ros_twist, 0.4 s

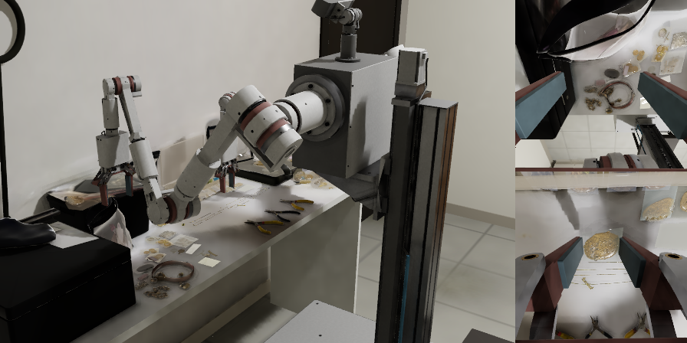R 555 -181 44, -1 0 -100, -2 -100 0, 41. L 473 402 209, -1 1 -100, -2 -100 -1, 78. Camera -754 1447 865, 55 -76 -34, -81 -58 0

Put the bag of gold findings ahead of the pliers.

right_twist: {linear: {x: -0.028, y: 0.021, z: 0.030}, angular: {x: 0.00, y: -0.02, z: 0.17}}
right_gripper: {position: 0.034}
left_twist: {linear: {x: 0.000, y: 0.000, z: 0.000}, angular: {x: 0.00, y: 0.00, z: 0.00}}
left_gripper: {position: 0.078}
